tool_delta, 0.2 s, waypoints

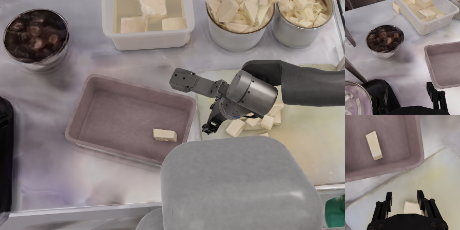R 91 946 408, -21 95 22, 40 -12 91, 46. L -380 818 372, 27 57 77, 95 -1 -32, 72. Camera 1051, 0 92 40, 100 0 0

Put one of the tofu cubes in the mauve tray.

R480511494495498505501
